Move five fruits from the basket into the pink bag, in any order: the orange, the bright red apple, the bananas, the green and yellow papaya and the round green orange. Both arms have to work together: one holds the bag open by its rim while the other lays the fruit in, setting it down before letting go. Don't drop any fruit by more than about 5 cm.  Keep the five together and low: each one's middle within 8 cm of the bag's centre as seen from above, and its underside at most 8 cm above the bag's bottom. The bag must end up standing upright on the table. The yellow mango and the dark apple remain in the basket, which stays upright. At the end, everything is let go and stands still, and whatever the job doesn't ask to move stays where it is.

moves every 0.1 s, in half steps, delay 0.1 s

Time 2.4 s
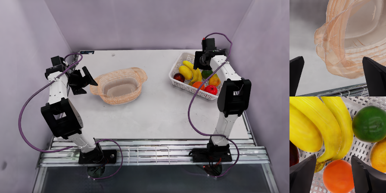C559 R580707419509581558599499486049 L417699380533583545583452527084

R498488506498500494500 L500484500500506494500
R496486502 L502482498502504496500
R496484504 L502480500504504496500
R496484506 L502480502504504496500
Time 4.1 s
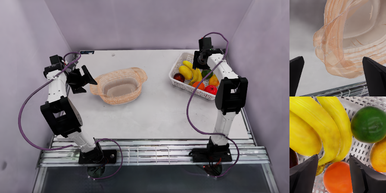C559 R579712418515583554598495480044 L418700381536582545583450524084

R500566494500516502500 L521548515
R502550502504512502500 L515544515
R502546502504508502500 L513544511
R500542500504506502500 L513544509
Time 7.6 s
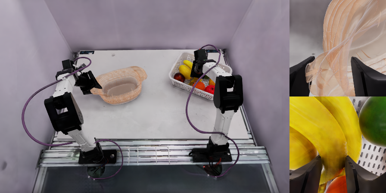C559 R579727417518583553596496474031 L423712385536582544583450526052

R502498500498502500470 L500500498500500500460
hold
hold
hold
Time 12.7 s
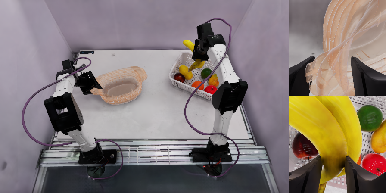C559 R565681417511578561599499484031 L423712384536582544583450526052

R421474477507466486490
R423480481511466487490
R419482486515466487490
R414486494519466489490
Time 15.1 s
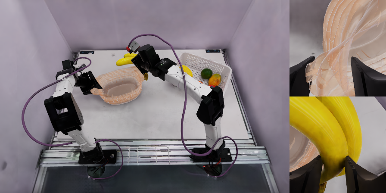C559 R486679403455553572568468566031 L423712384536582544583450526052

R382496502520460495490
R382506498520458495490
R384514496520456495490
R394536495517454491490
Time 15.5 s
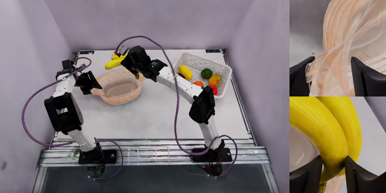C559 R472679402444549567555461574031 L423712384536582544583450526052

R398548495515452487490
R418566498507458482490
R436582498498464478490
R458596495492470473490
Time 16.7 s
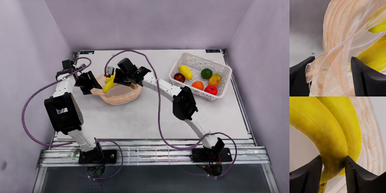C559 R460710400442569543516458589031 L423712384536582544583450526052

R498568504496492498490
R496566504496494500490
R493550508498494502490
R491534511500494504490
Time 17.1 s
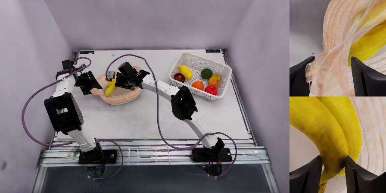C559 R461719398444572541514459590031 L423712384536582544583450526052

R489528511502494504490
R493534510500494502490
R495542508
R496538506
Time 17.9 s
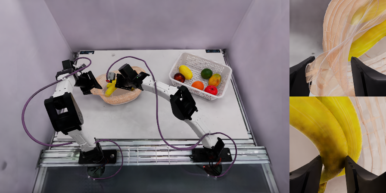C559 R460721399442570542514458590031 L423712384536582544583450526052

R498528506498494500514
R498528506498496500514
R500528504
R500530502
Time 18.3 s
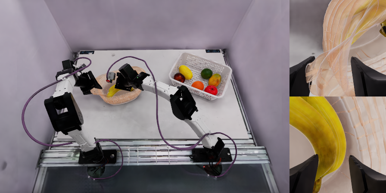C559 R459720400441569542514457589043 L423712384536582544583450526052

R502530498494498498500
R500524496
R502514496
R502512496
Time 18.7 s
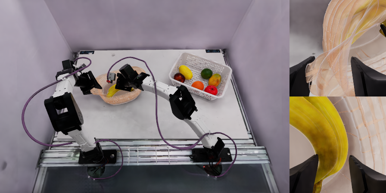C559 R459723400440569540513459590043 L423712384536582544583451526052

R504510496
R504510498
R504508498
R504506498
R502494498
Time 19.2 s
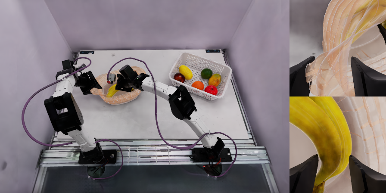C559 R460726400441571539512460591043 L423712385536582544583451526052

R502486500
R500484500
R500484500
R500484502
R500484502
R500484502
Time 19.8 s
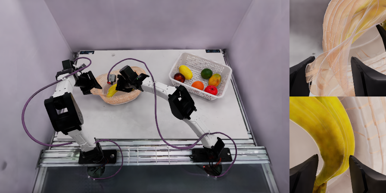C559 R460726400442571539512460591043 L423712385536582544583451526052

R500484502
R498484502
R497438486504502502500
R494394470506502504500
R494346472511508513500
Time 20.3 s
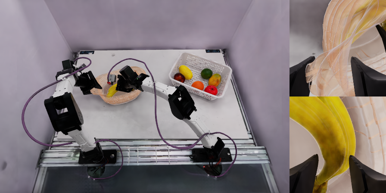C559 R461726399444573538512462592043 L423712385536582544583451526052

R489350483513508517500
R481326491518512523500
R496332498520516527500
R520338503522520530500
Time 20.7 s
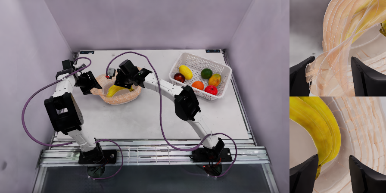C559 R461703398439565546521457588043 L423712385536582544583451526052

R550368507513528521500
R567396517507536515500
R574436525499538508507
R590484528494540502507
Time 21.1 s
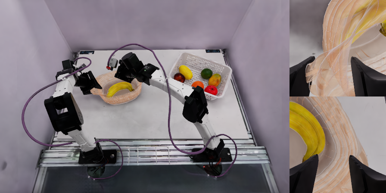C559 R467687398440558555534456583045 L423712385536582544583451526052

R602510529490540495508
R606516527488538495500
R601504525492536497505
R597498523494534500500
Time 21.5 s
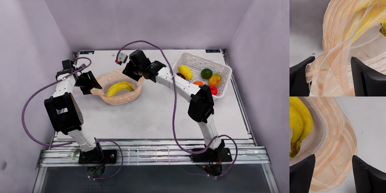C559 R482691402453563561547460578053 L423712385536582544583451526052

R597496521494532500505
R597498521494532498500
R597500523494532498505
R597506521492532495500
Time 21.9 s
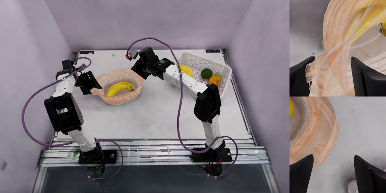C559 R496691406463566565558462572058 L423712385536582544583451526052

R597508519492532495505
R599508519492532495500
R599508517492532495505
R599506517492532495500
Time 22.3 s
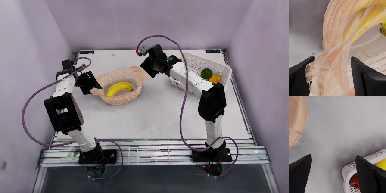C559 R511693409474570566568465564063 L423712385536582544583450526052

R599506517492532495505
R599508515492532495500
R599510515490532495506
R599510513490532495500
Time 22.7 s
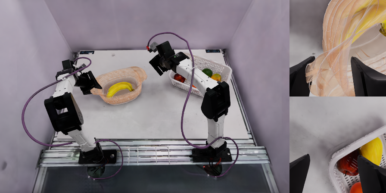C559 R527695413486574566578467554069 L423712385536582544583450526052

R599508513490532493505
R597508515492532493500
R597506517492532493505
R595506521492532493500
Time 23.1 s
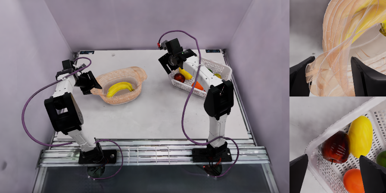C559 R542697415497578563584468543074 L423712384536582544583450526052

R595506523492532493505
R592508526492532493500
R592522526488532493505
R593536524486532493500
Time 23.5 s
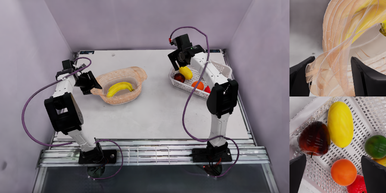C559 R554695418506578562589468532078 L423712384536582544583450526052

R593544522485532491506
R593542520485530491500
R591540522489526491500
R591540522490520493500
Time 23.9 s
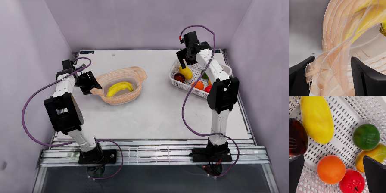C559 R568699421516582555593469520083 L423712384536582544583450526052

R587542520492516493500
R575540521494512494500
R559540522494508494500
R535534520496502494500
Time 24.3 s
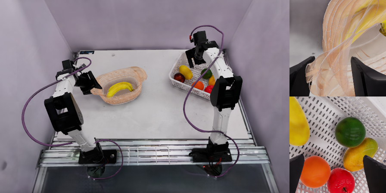C559 R581702422521583552594469512083 L423712384536582544583450526052

R525534520
R523530522498498496500
R525532522
R527536518496500496500
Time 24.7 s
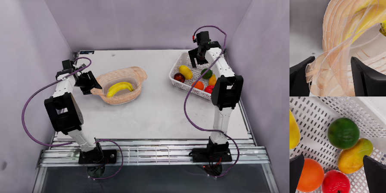C559 R585703423523583552594468510083 L423712384536582544583450526052

R523538518
R517538517
R515538515494498498500
R517538515
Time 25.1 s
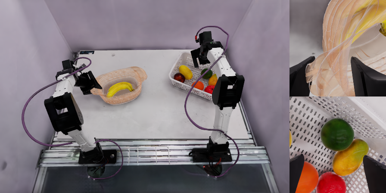C559 R589704424524583551594467509083 L423712384536582544583450526052

R513534515
R507530515
R503528514
R499526514
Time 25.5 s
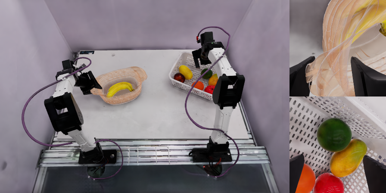C559 R590705424524583550594468508083 L423712384536582544583450526052

R499526514
R499522512
R499514510
R500500506
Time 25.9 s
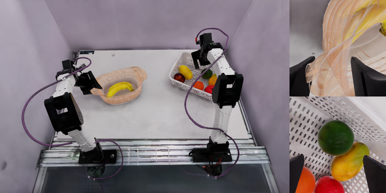C559 R590710425524584548594467511083 L423712384536582544583450526052

R500490506
R498488504
R498488504
R498490502
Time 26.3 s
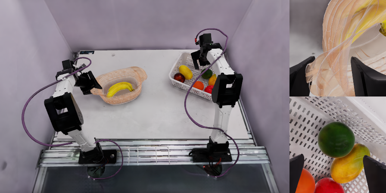C559 R590709426524584549594467511083 L423712384536582544583450526052

R498492500
R498496498
hold
hold
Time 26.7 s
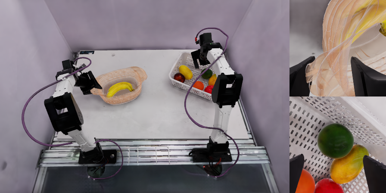C559 R590709426524583550594467511083 L423712384536582544583450526052

hold
hold
hold
R502500496
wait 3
R510526497
R520552495
R528576496
R534578498
R529548510508500501500
R523534518512500501500
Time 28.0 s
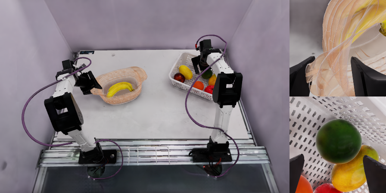C559 R595722423525585546594467511083 L423712384536582544583450526052

R515530519510498501500
R513532513508498501500
R513532509
R514534505
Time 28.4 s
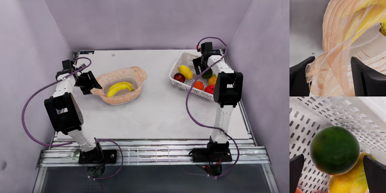C559 R596724425525584549594467510083 L423712384536582544583450526052

R512532505
R510528503
R510532501
R510538499
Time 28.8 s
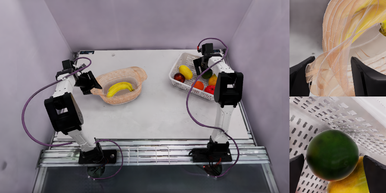C559 R597726426525583550594466509083 L423712384536582544583450526052

R510542497
R510538499
R508534497
R506532496
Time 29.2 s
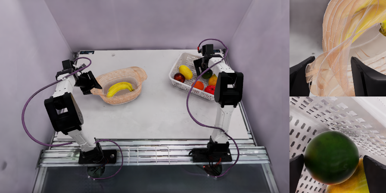C559 R598727426525583551594466509083 L423712384536582544583450526052

R504532496
R504532494
R504534494
R504532494
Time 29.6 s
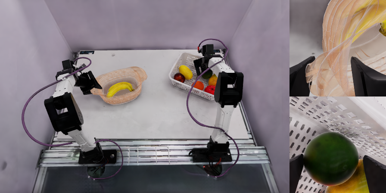C559 R598727426525582551594466509083 L423712384536582544583450526052

R502524496
R502512498
R500500502
R498496502
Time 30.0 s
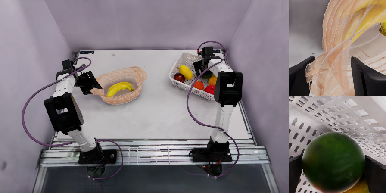C559 R598731425524584549594467510083 L423712384536582544583450526052

R500496502
R500496500
hold
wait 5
R500496500500500500460
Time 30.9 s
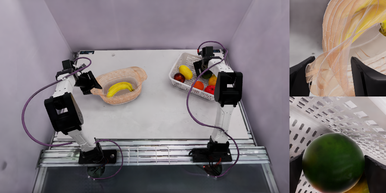C559 R598731425524583549594467510079 L423712384536582544583450526052

R500498500500500500460
R498498500500500500460
R498498500500500500460
R498498500500500500460
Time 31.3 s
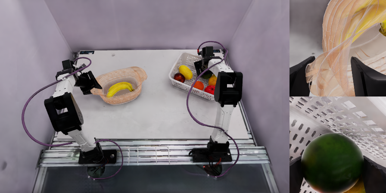C559 R599731425524583549594467510073 L423712384536582544583450526052

R498498500500500500460
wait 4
R494450498
R490404497
R474360492500498504490
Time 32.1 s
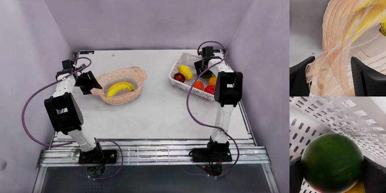C559 R598730424524585547594467511073 L423712384536582544583450526052

R462326495503496508490
R463362489503496508490
R442372474499496510490
R425384461495494512490
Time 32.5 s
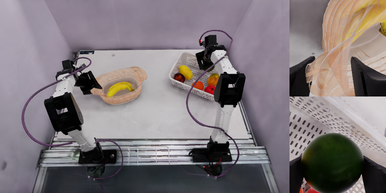C559 R595710426522584550594469511073 L423712384536582544583450526052

R411398458493492516490
R402410461495490520490
R403446457492490524490
R407466453490490525490
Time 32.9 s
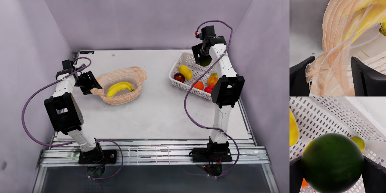C559 R581696422512586550596477518073 L423712384536582544583450526052

R405478457492490526490
R400474461496490526490
R396466465502490526490
R396462465504490528490
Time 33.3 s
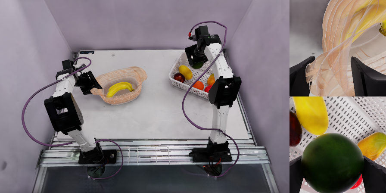C559 R569697419502589546596486523073 L423712384536582544583450526052

R398462463504490528490
R398466467504490528490
R398470469502490526490
R396474471502488526490
